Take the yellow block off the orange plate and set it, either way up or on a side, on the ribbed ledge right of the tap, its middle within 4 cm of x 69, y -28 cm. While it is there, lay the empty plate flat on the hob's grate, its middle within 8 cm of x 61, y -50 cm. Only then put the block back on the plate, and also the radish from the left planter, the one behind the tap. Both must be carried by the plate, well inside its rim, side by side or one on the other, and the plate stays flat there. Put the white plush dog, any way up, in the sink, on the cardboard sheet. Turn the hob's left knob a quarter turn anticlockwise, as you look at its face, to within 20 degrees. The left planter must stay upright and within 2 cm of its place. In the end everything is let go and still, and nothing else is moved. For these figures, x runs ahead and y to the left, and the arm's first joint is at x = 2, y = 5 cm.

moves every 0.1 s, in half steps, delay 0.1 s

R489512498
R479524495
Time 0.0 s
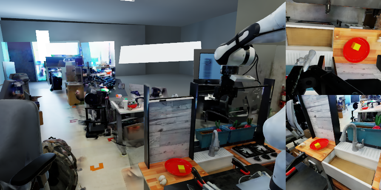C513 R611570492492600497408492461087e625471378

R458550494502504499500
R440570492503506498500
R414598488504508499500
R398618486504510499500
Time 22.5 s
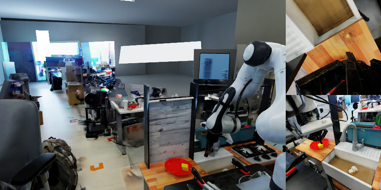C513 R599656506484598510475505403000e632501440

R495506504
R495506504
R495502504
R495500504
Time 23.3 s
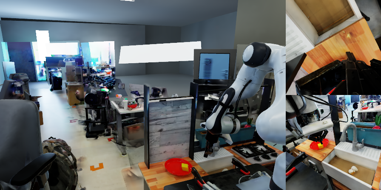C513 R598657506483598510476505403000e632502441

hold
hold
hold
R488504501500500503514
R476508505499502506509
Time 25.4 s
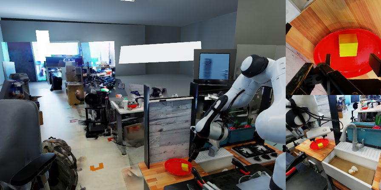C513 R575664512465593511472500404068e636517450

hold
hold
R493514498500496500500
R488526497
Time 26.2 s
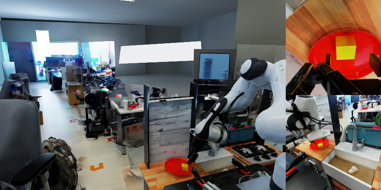C513 R572669511463592508474498403068e636521452

R484552509505496496500
R488546511504498495500
R491540512504498495500
R494534512504498495500
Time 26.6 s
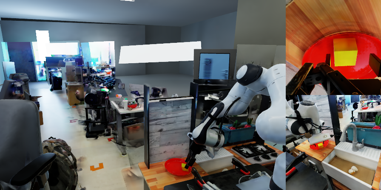C513 R569677511462592507476498403068e634528455

R497530512505500496500
R497526510505500496500
R500520507504500495500
R504514505504498495500
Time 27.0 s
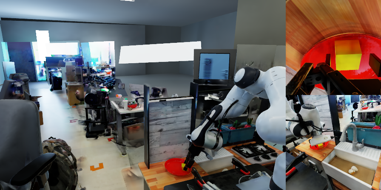C513 R568680512462592507475497403068e633531456

R505510506505498494500
R505506506505498494500
R505506504504498495500
R505506504504498495500
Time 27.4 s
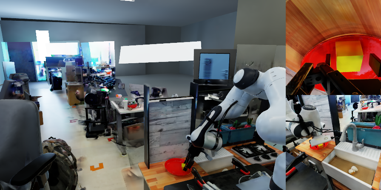C513 R568680512462592508475498403068e632532457

R504504502
R504502502
hold
hold
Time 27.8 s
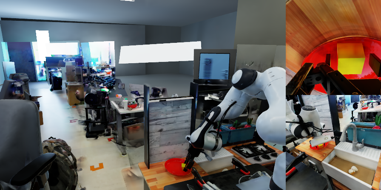C513 R568681512464593509477500403068e631532457

R502496499
R502496499
R502496499
R502496499
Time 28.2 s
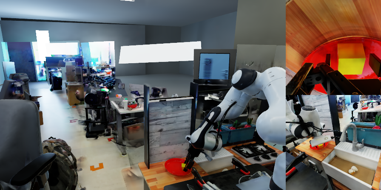C513 R568681512464593509476500403068e630532457

R502496499
R502496499
R502496499500500500460
R502494499500500500460
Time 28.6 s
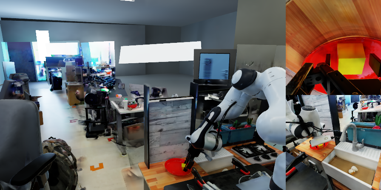C513 R568681512464593509476500403066e630532457

R502494499500500500460
R503494498500500500460
R502496496500500500460
R501496494500500500460
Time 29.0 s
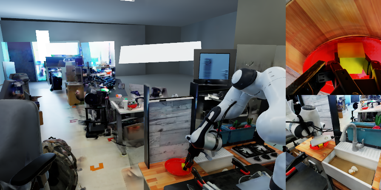C513 R568681513464593509476500403040e630532457

R504484492500500500460
R507470492500500500460
R514438489
R521410487
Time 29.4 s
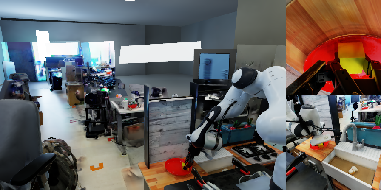C513 R569679513464593510476501403040e631528456

R552382476497506492490
R583364464495510486490
R627380446491518474490
R656398432488526467490
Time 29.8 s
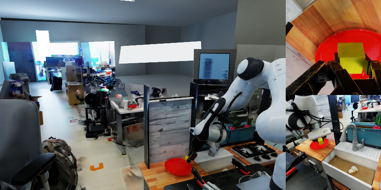C513 R576665514468594513472503404040e632517451

R678426431488530464490
R683442438488534464490
R680456457490534470490
R675464475491536477490
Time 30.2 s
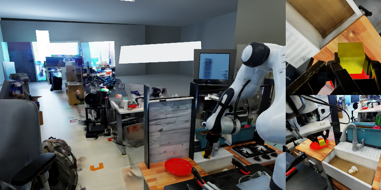C513 R607655507488599513457507410040e631500440

R672476500492534486490
R669486520494534495490
R660498551496532505490
R652510582499530513490
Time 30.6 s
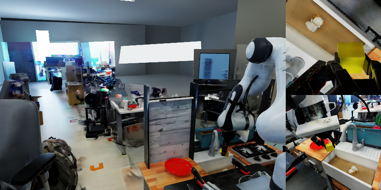C513 R631651507497599513443509418040e634496435

R631524617507528522490
R608540644513526531490
R582558666519526536490
R566568680522524541490
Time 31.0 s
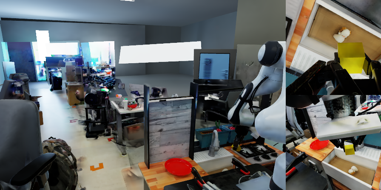C513 R656650523493598520428509431040e649503436

R540580679522522541490
R525588675524520539490
R496598647519514533490
R476606622515510527490
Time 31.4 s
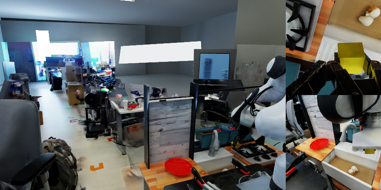C513 R663658545482593532420505441040e661521441

R462604590510504520490
R456596572506502515490
R459582560504500509490
R466570555503498508490
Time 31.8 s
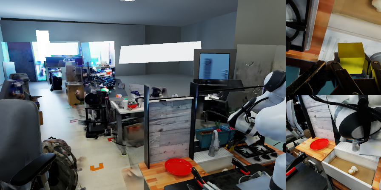C513 R660669554478591535418502443040e663535446

R476560545502500506490
R485558533
R491556522
R495556514
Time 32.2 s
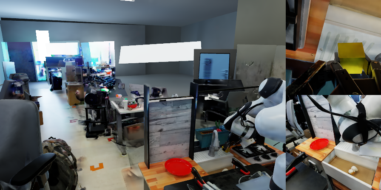C513 R656675559477590536418502442040e661543449

R497552510
R498548507
R496540505
R495532504
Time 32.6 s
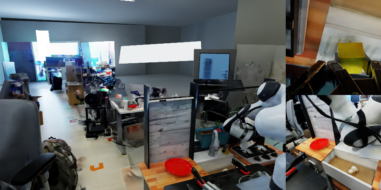C513 R656679560477590536418502443040e660547450

R495526504
R494524502
R494524502
R493524500
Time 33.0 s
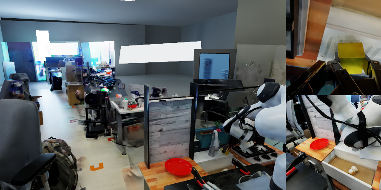C513 R656680560477590536418502443040e660549450

R496522501
R497516502
R500508503501498502517
R500506500500498500517
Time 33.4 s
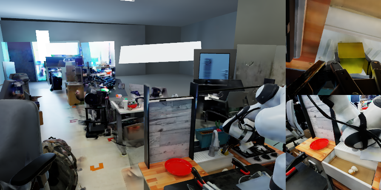C513 R655681561475590536418501442040e660550451

R500506497500500500517
R500504497500500500512
hold
R501492502
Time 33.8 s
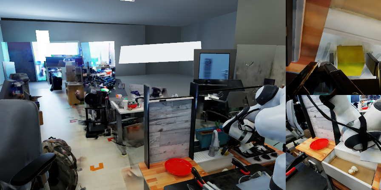C513 R655683560475590535419500442058e659552451

R501490502
R500490500
R499492498
R498492497
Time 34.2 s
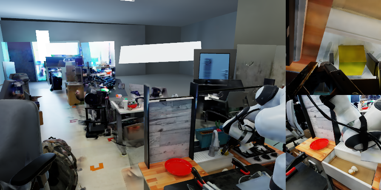C513 R656683561475590536419500442058e659552451

R498492497
R498492497
R498494497
R498494497
R498496494
R498498494
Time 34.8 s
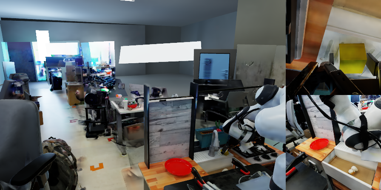C513 R656682561475590536419501442058e659552451

R498500494
R499500496
hold
hold
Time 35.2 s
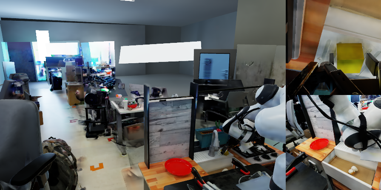C513 R655682560475590535419500441058e659551451

R504500499
R506500501
hold
hold
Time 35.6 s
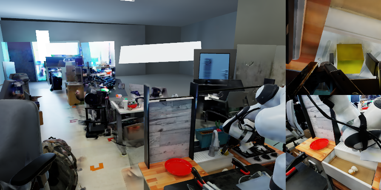C513 R655682560475590535419500442058e660551451

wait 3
R502486496
R506474491
R515446477498502501500
R524422465
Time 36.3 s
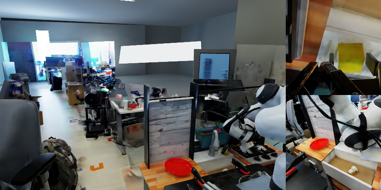C513 R656680560476590536418501442058e661547450

R554410445488522501500
R579408429480540500500
R597430423470556497500
R603454421463566497500
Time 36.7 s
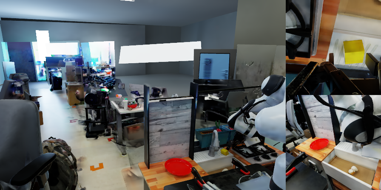C513 R665670555480591535412498453058e662537447

R601472425460572497500
R594482436459574495500
R590486444460574497500
R589488449460574497500
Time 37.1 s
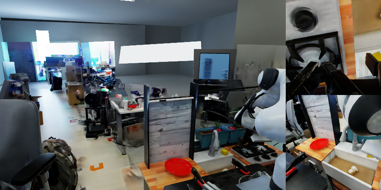C513 R683665543492597523401495490058e657527447

R585492460463570497500
R582498469466564498500
R560520483474548499500
R540544498482534499500
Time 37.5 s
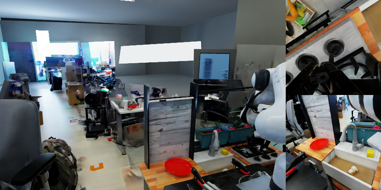C513 R699663532500600504405499531058e652527449

R517566510490518500500
R503578518493508500500
R494574522
R492566526
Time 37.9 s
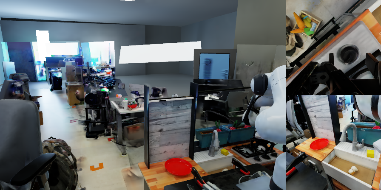C513 R703669530500600501408500539058e652531451

R493554528
R496546528
R495540526
R493536525
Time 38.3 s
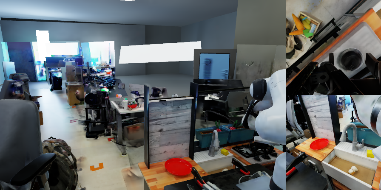C513 R702675531500600500408500540058e653537452

R493530525
R494524522
R494520522
R493518520
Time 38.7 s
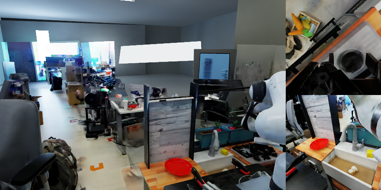C513 R703677531500600500408500540058e653539452

R493516520
R493516520
R493514520
R497508520
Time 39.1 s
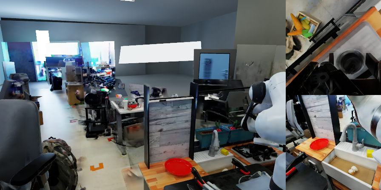C513 R702679531500600499408500539058e653541453

R502500516
R503494510
R504492505
R502494499
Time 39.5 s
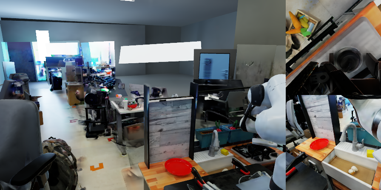C513 R702680534500600499408500538058e652544453

R500496497
R498498494
R498498494
R498498494
R498498494
R498498494
R498498494
R499498496
R498496497
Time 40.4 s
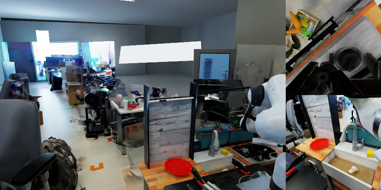C513 R702680534500600499408501539057e652543453

R499496498
R500496500
R500494500
R500494500500500500460
R500492500500500500460
R498494501500500500460
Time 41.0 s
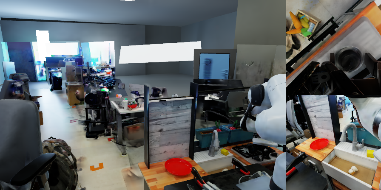C513 R702679534500600499408501539045e652543453

R499496498500500500460
R500500497500490500460
R502500499500480500460
R502500499500460500460
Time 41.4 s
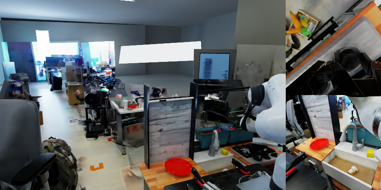C513 R702679534500600499406500535042e653543453

R502500499500446500490
R503500498500424500490
R504500499500410500490
R504500499500398500490
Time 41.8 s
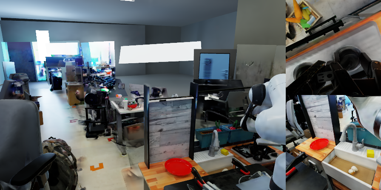C513 R702679534500600499400500508042e654543453

R504500499501390502490
R504500502501386502490
R504500502501386502490
R502500503500394500490
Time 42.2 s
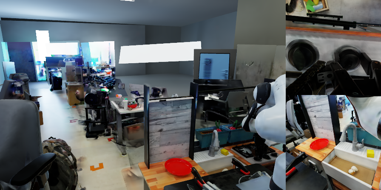C513 R703679534500600500411500454042e658543451

R502500503500400500490
R502500503500414500490
R500500503500426500490
R500502503497444500490
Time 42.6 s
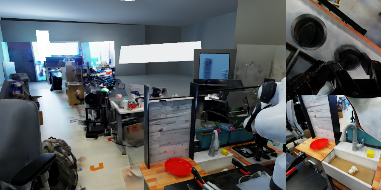C513 R703679534500600501448501415041e662543448

R500502503497456500490
R498502501497472500490
R498502501497484500490
R497500500497492500514
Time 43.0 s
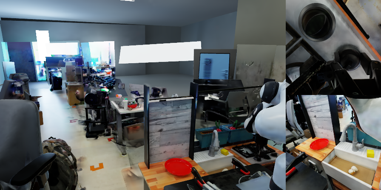C513 R704679534500600501463501407041e663543448

R499498498497496500506
R499498498497498500506
hold
R505500496
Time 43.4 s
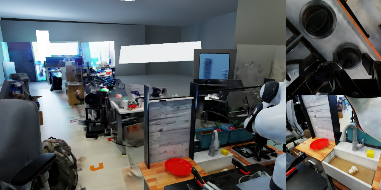C513 R703679534500600501465501406047e663543448

R506500495
R506500495
R506500498
R504500499
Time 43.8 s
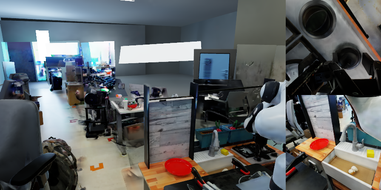C513 R703679534500600500466500406047e664543447

hold
hold
hold
hold
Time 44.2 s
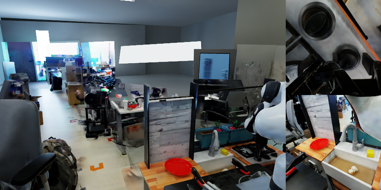C513 R703679533500600500465500406047e664543447

hold
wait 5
R500488500
R500472500
R497438500
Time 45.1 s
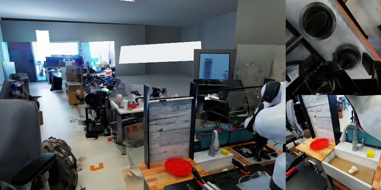C513 R704678534501600500465500406047e664541447

R495408496
R461388481501502502500
R427378462502504503500
R378402436504508505500
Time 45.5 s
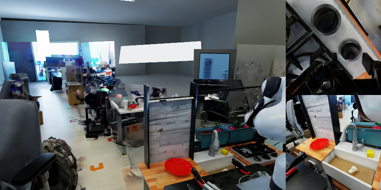C513 R703667536501600501464502407047e663535446

R344428416506510505500
R322450403508510504495
R314464396508512504495
R316466395510514503494
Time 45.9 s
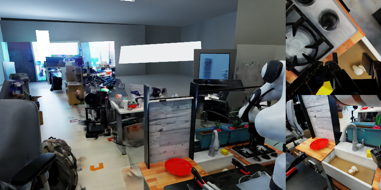C513 R682658530499600503461502408044e657517443

R321462398511514502500
R326462402511516502500
R331462406510516503500
R334464413508516501500
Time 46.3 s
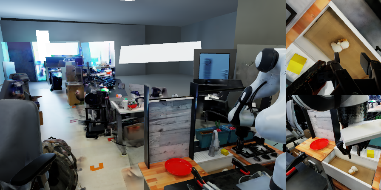C513 R650655517497600506456504410040e644504439

R338468418508516501500
R339474427509518498494
R341480433508518497494
R341488443510518493494
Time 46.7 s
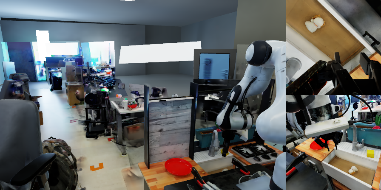C513 R626654507496600507452505413037e631498438

R341494453513518491500
R339502464516518488500
R338508473519518486500
R340516481521518485500
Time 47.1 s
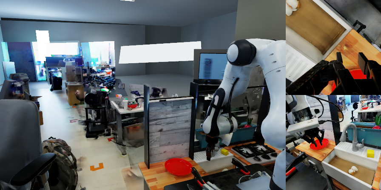C513 R599655499502599510447510416033e608497436

R340526489523518483500
R342536497524518482494
R341542510526518481494
R346544517525518479494
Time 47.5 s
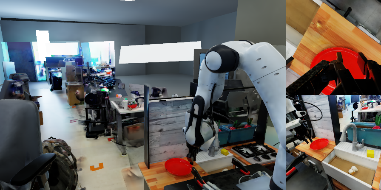C513 R568659492512598518441522422027e577502423

R347542521525516479500
R370536526521514482500
R393530529519512486500
R425524533514510489500
